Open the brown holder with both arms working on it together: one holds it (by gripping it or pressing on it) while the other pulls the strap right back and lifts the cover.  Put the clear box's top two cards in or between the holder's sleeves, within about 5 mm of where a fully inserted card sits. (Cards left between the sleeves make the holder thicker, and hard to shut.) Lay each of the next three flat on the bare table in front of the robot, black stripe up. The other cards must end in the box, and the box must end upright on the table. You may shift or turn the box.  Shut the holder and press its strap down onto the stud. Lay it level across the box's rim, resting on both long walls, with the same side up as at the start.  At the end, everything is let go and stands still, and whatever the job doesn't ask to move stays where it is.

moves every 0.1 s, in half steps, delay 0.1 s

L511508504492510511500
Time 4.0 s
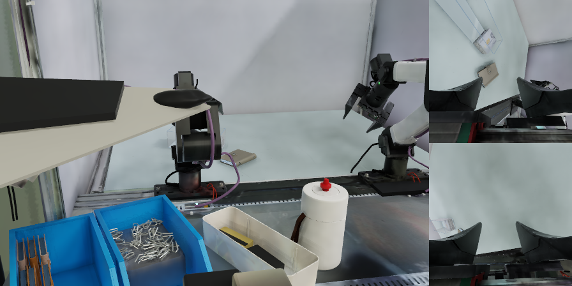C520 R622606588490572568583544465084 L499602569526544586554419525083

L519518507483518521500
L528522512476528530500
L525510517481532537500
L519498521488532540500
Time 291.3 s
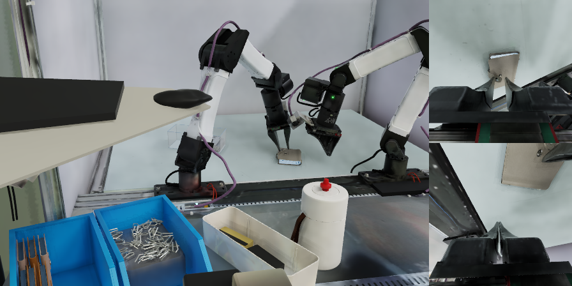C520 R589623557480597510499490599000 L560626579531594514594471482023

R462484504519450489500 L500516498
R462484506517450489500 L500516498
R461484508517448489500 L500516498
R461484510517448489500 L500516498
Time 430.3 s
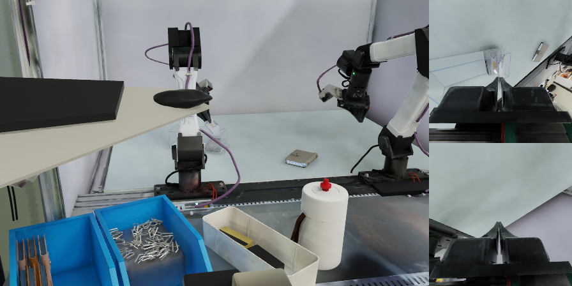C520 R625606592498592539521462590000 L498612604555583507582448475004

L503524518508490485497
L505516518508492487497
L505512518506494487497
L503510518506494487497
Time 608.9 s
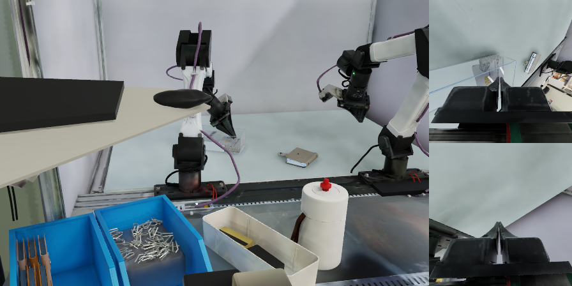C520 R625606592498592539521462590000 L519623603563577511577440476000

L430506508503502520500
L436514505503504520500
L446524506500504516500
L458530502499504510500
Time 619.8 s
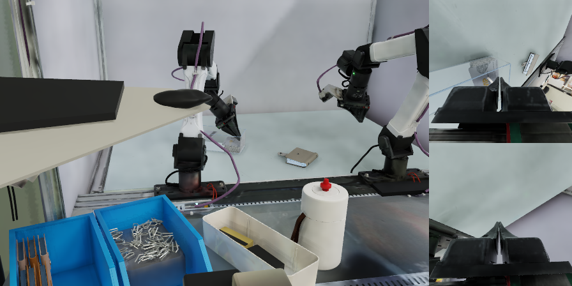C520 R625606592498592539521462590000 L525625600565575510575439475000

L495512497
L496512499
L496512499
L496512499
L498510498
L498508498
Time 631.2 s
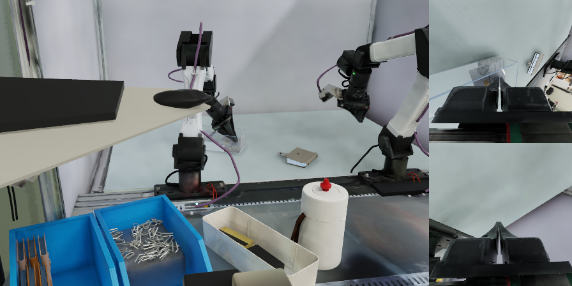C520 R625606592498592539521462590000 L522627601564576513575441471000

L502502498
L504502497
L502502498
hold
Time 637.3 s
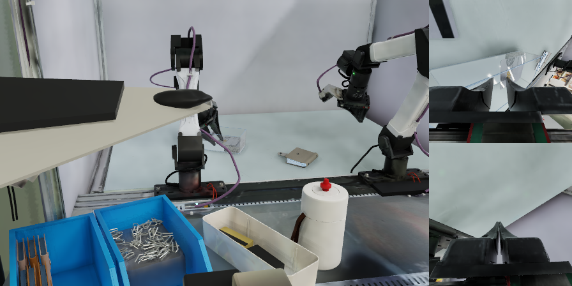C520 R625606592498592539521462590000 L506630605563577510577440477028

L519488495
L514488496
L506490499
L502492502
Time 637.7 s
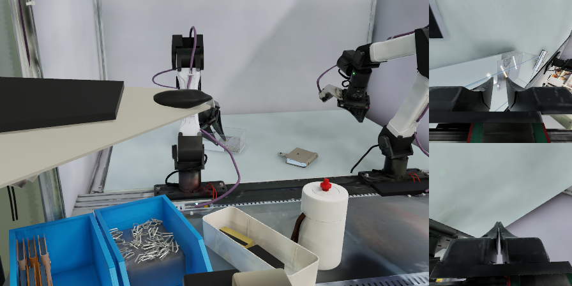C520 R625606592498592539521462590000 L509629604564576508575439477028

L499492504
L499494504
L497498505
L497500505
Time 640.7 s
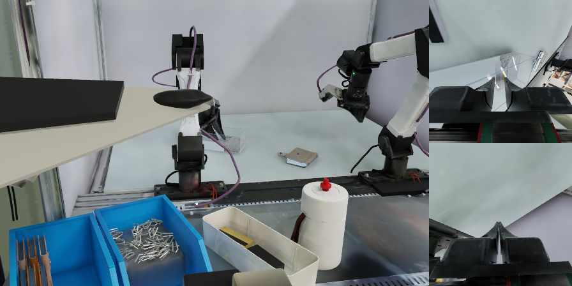C520 R625606592498592539521462590000 L509628605565575511575438475021

L503502492
L503502493498500500495
L503500495498500500495
hold
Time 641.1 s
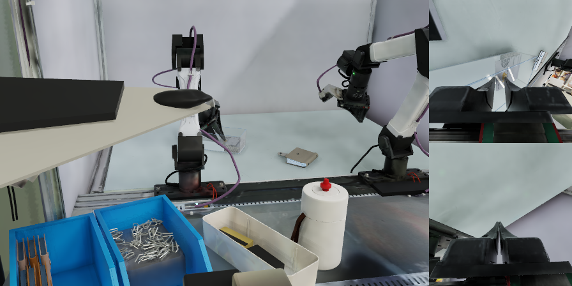C520 R625606592498592539521462590000 L509629604565575510575438476019

hold
hold
hold
L500496500
L498494500
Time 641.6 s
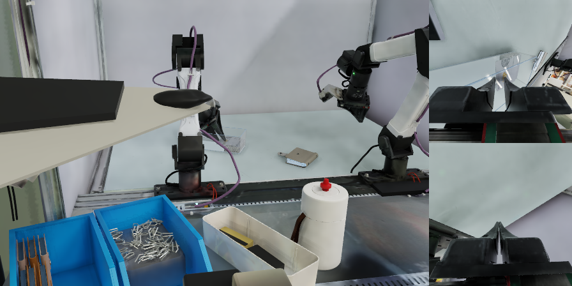C520 R625606592498592539521462590000 L510629604566575510574438476018

L498490500500500502493
L498486500500500502493
L498482500500500502491
L496478501500500502494
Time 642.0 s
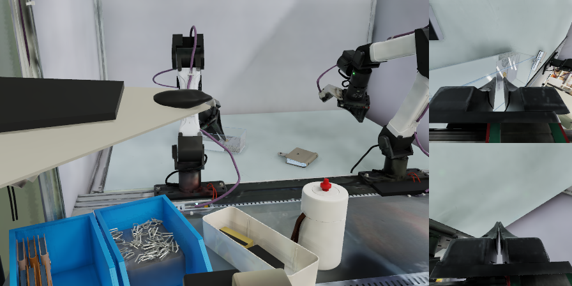C520 R625606592498592539521462590000 L510628604566575510574438476015

L496472501500500502493
L496470501500500502494
L498464502501500504489
L498462502501500504491
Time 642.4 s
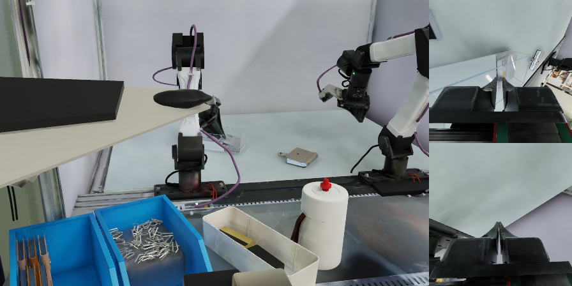C520 R625606592498592539521462590000 L510626604566574510574437476009

L500462502501500504493
L500464502
L498466502
L496466503501498506500
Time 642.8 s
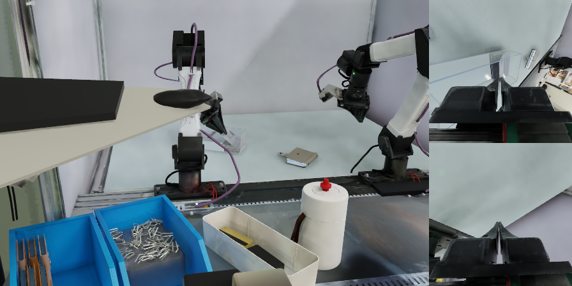C520 R625606592498592539521462590000 L512621603567574509573436476002

L493472505501498506500
L491478505501498506500
L489480508501496506500
L491482507503498506500
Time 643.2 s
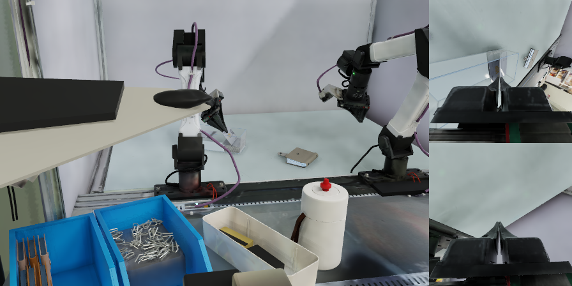C520 R625606592498592539521462590000 L513619603567574509573437476001

L491482507
L491482507
L491482505
L493486505
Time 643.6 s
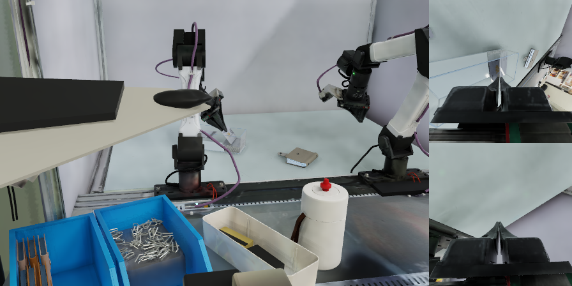C520 R625606592498592539521462590000 L512618603566575509574438476001

L494494503
L496500503
L498502502
hold
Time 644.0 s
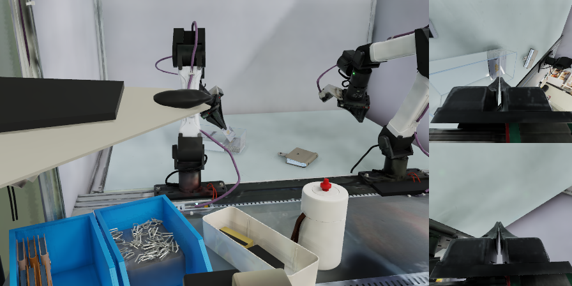C520 R625606592498592539521462590000 L512617603565576510575439475001

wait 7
L498482502501500504500
L496462503503500510500
L496440503507498519500
L496426501510498527500
L496426499511500531500
L490432497509500533500
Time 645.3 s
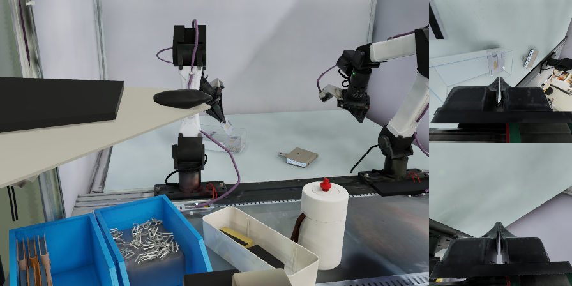C520 R625606592498592539521462590000 L511609605559580513580446473001

L484464514504498540500
L482492529501498548500
L482508545500498553500
L482528553498498555500
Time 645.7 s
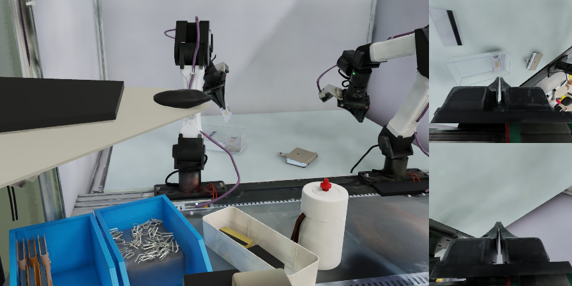C520 R625606592498592539521462590000 L511598610544587522587464467001

L477542552496496557500
L473542550497496559500
L471534553501496559500
L472530557505496560500
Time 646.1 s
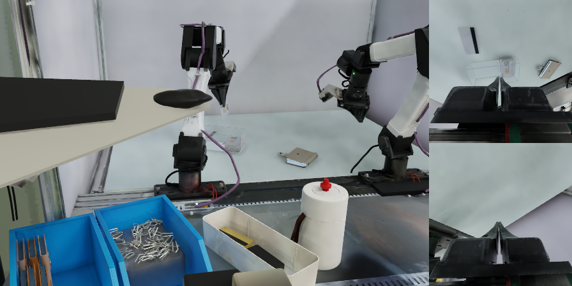C520 R625606592498592539521462590000 L510600620523594526593487465001

L470538555505494560500
L469548553507494560500
L471560547507494560500
L470570543509494559500
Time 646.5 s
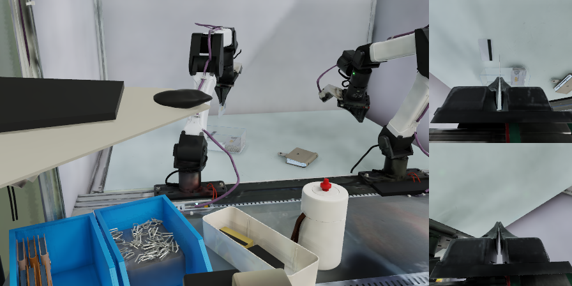C520 R625606592498592539521462590000 L509602629500595532593512465001

L474570540514496557500
L478564542517496550500
L479560535517496544500
L480548529513496534500
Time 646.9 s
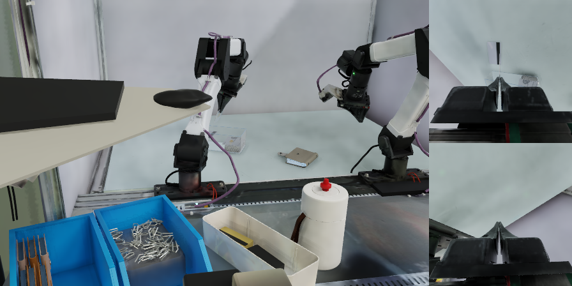C520 R625606592498592539521462590000 L507609633479591536588533467001

L481548525511496531500
L483548521508498527500
L486552516506498527500
L488554514504498526500
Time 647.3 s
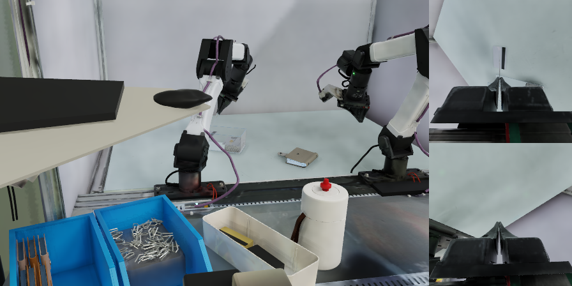C520 R625606592498592539521462590000 L506611636470586542585544471001

L490552512504498526500
L490552512504498526500
L487548508504498526500
L489544506501500522500
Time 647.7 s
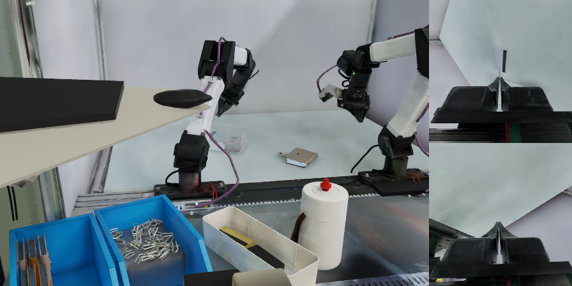C520 R625606592498592539521462590000 L506614638465582544582550473001

L488538504501500518500
L488534504498500514500
L488534502498500514500
L488532500496500515500
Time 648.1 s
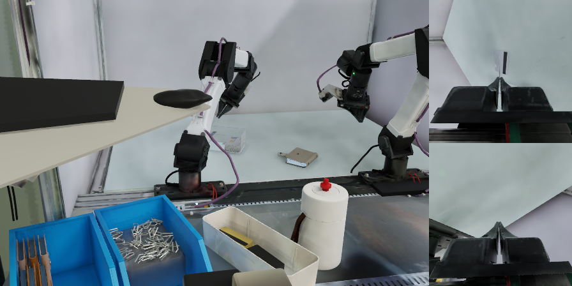C520 R625606592498592539521462590000 L506615639462580546581553474001

L490530497496500513500
L493522497495500509500
L498508498
hold
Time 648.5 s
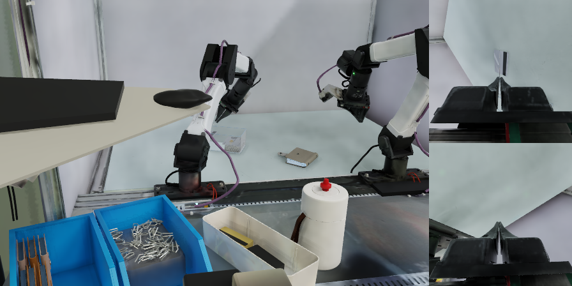C520 R625606592498592539521462590000 L504620638458579544577557472001

L500492502
L502494502
L502494502
L502494500
L502494500
L502494502
L502494500
L502494500
L502496500
L502496500
L512510496502500498508
L523526493
L534540487
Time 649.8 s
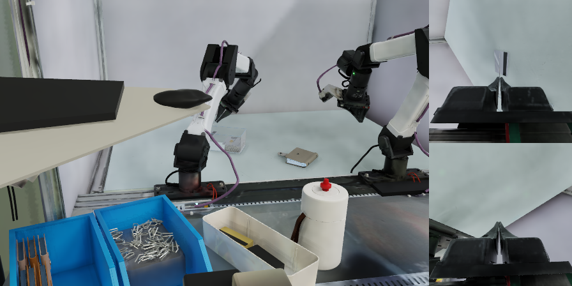C520 R625606592498592539521462590000 L505619638457579545577558472001

L542552484
L540564482
L534570485
L522572487498494500500
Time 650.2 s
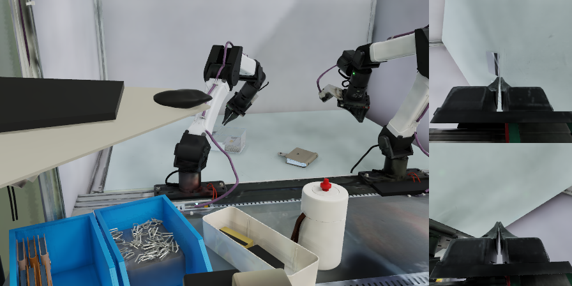C520 R625606592498592539521462590000 L512623637459579546577557471001

L514568488498492502500
L507554491500494502500
L504554489498494498500
L499548492497494496514
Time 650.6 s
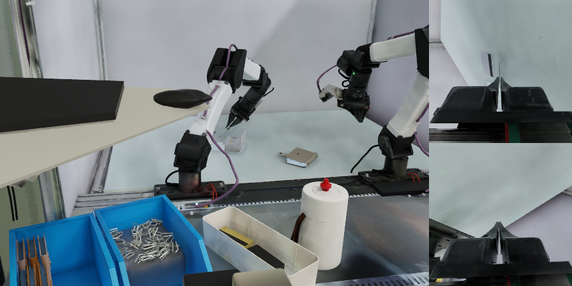C520 R625606592498592539521462590000 L515626636457577547575559472001

L495546493495494495511
L501540490495496495511
L506532487495496495500
L520514483495496497500
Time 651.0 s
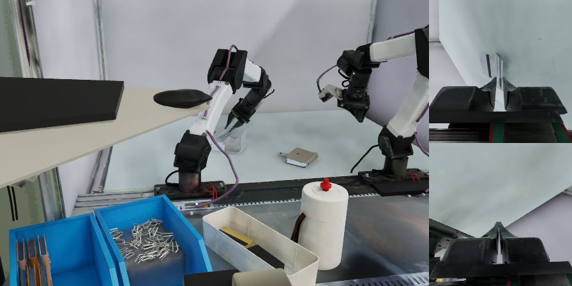C520 R625606592498592539521462590000 L515627636457577547576559473013

L531500479495496497500
L531480475487498482496
L520464473481496468500
L504456469474494457500
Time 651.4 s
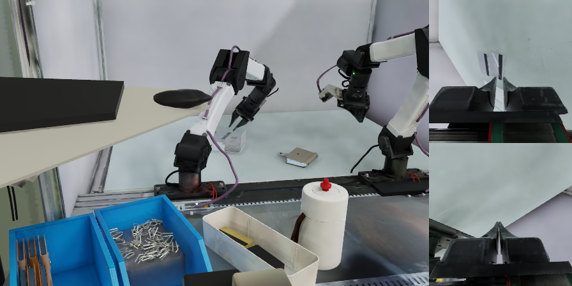C520 R625606592498592539521462590000 L520625635460579546577557471012

L495446466473494451500
L490436461472492446500
L495428452473494443500
L503428439477496439500
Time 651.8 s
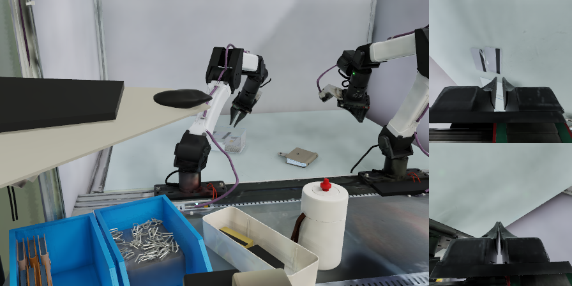C520 R625606592498592539521462590000 L519621632474590535587537467010

L510432430481496438500
L510450420480496436500
L510472418480496436500
L511490422482496434500
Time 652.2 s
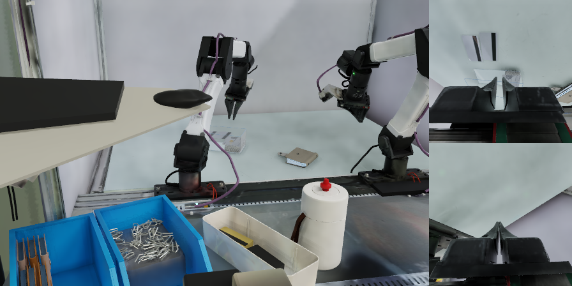C520 R625606592498592539521462590000 L518613623497597525594512467010

L514498431486496433500
L519494437490498433500
L524488442494498430500
L524484442498500430495
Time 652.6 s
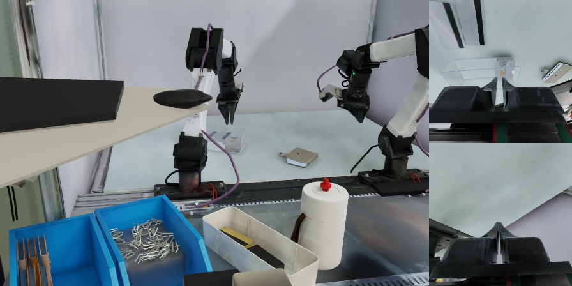C520 R625606592498592539521462590000 L516614610520597514594485471010

L524484442500500429495
L532502459501500435495
L540516480502502443500
L544526496503504453500
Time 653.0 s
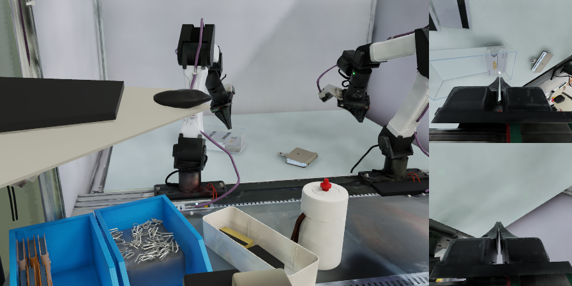C520 R625606592498592539521462590000 L516616601543589512589460476000

L538522500502504461500
L532524499499504468500
L526526496498502472500
L521532493495502477500
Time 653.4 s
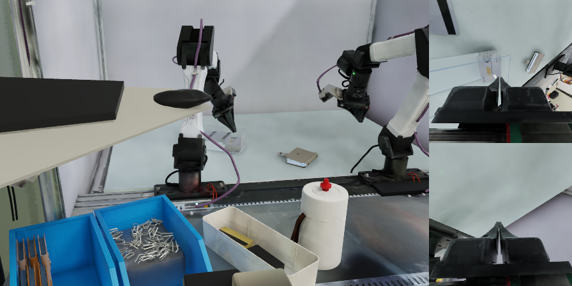C520 R625606592498592539521462590000 L521618601554583513582450474000

L519532489493500477500
L517528489493500479500
L517526489493500479500
L516526487493500479500
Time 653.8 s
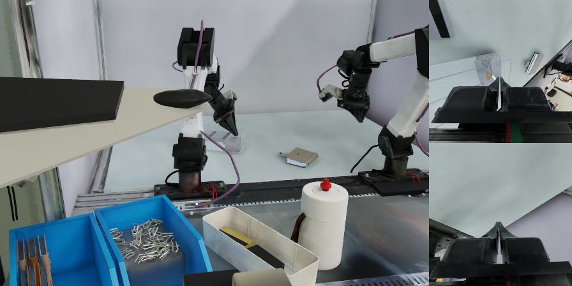C520 R625606592498592539521462590000 L522622601558581512580446473000

L514522488493500481500
L512518486493498483500
L510512488493498483500
L508510489494498485500
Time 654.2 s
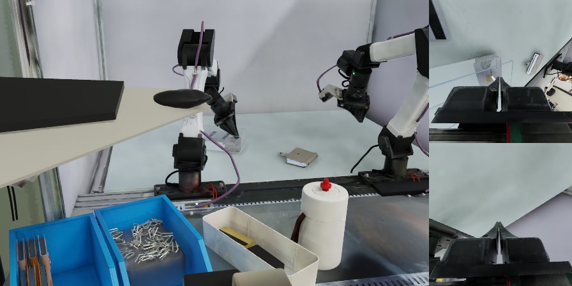C520 R625606592498592539521462590000 L523624601560579512579445473000

L508508489494498485500
L508508487492498485500
L506506487492500487500
L507502493495500491500
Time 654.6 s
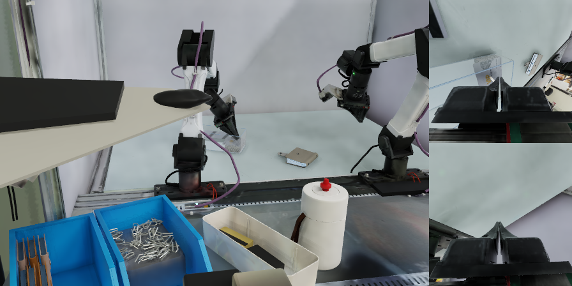C520 R625606592498592539521462590000 L523625601562578511577442475000

L507500495497502494500
L506498497
hold
hold
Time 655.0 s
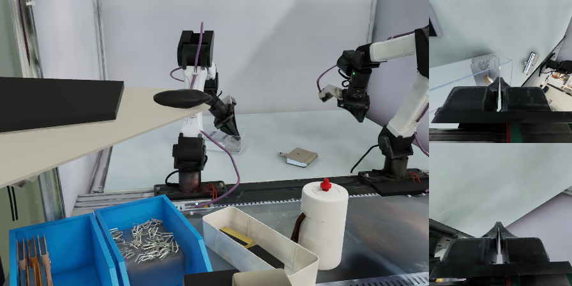C520 R625606592498592539521462590000 L524625600565575510575438476000

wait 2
L504504499
L510506499
L508508499
L506510501
L504512499
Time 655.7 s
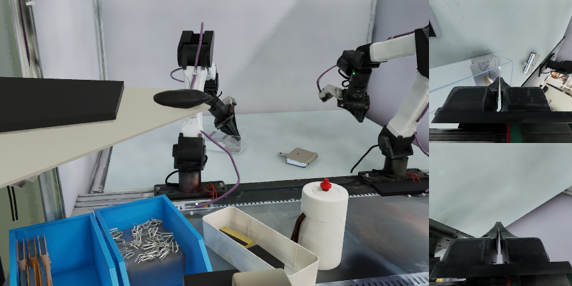C520 R625606592498592539521462590000 L524625600565575510575438476000

L504512499
L504508499
L504506499
L500504500502498502500
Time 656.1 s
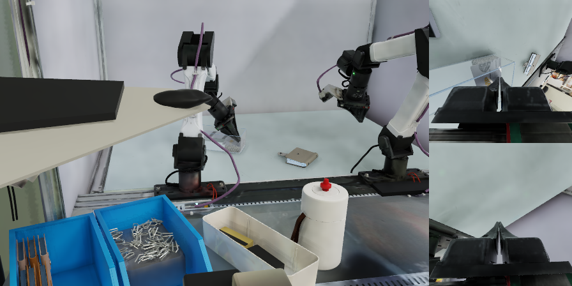C520 R625606592498592539521462590000 L525626600565575510575438476000

L496504501
L496502501
L497498505
L497498505
